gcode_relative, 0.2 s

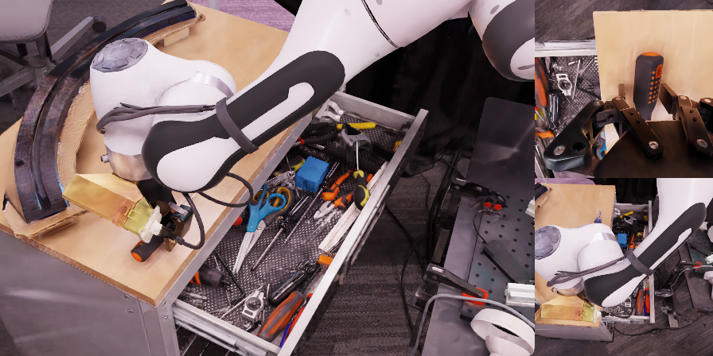R 620 319 18, -2 0 -100, 99 -10 -2, 44. Camera 199 846 827, 28 -63 -72, -91 -41 0

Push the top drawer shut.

G91 G1 X-17.3 Y-1.2 Z26.1 A-0.7 B-0.2 C3.8 S44.1
